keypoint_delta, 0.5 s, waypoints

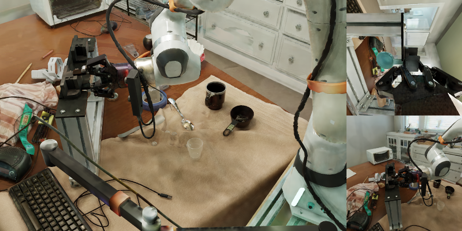R -271 655 915, -99 7 -9, -7 -100 1, 46. Camera 948, 0 65 76, 100 0 0

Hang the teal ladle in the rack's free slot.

R502502501504520501498486502
